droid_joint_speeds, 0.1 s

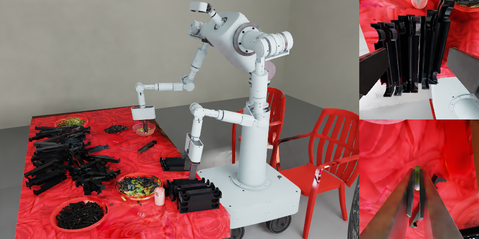R joints 154 -75 -83 -71 12 97 104, 385 -453 86, -10 2 -99, -90 43 10, 6. L joints -124 -104 105 -113 16 97 -1, 374 327 160, 14 -2 -99, -14 -99 0, 88. Camera 927 1671 964, -33 -88 -34, -94 35 0

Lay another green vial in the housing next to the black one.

[0.09, -0.60, -0.81, 0.21, -0.26, -0.19, -0.92, 0.97, 0.00, 0.00, 0.00, 0.00, 0.00, 0.00, 0.00, 0.01]
